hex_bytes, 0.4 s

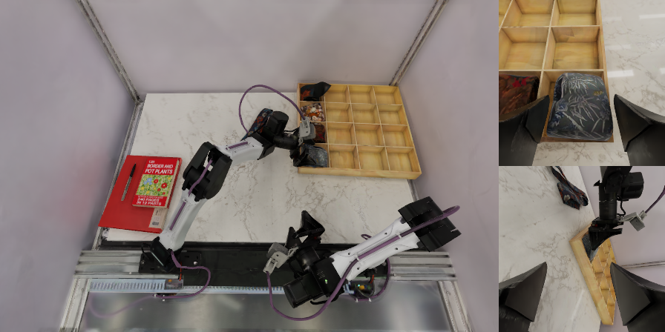R 120 800 254, -41 14 90, 36 -88 31, 83. L 210 862 544, 96 27 -6, -7 1 -100, 84. Camera 955, -2 87 49, 100 3 0

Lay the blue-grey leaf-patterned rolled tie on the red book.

80080080080080080000C7F08028038077FA7F27A9
